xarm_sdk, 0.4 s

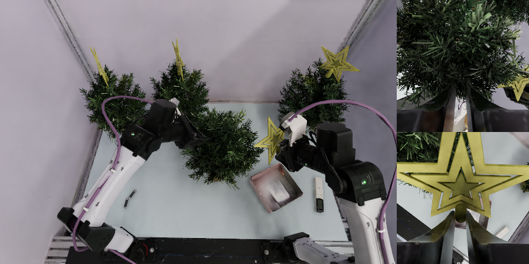R 239 -208 370, 65 45 -61, 61 -79 7, 18. L 304 33 350, 49 -64 -59, 13 -61 78, 13. Camera -82 33 980, 55 2 -84, 2 -100 -1
right.set_servo_cartesian([238.5, -207.9, 369.5, 173.8, -52.0, 42.6])
right.set_gripper_position(169)
left.set_servo_cartesian([304.1, 33.4, 349.7, 127.2, -12.5, 28.2])
left.set_gripper_position(130)

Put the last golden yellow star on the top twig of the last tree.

right.set_servo_cartesian([282.4, -133.4, 444.4, 173.1, -72.8, 45.6])
right.set_gripper_position(0)
left.set_servo_cartesian([304.0, 33.4, 349.7, 127.2, -12.5, 28.2])
left.set_gripper_position(0)
